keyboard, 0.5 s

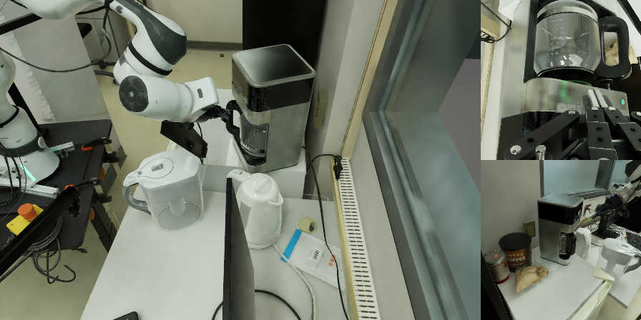R -44 564 750, 47 61 64, -80 -2 61, 1. Camera 967, 0 71 70, 100 0 0

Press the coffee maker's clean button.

> s1 x1
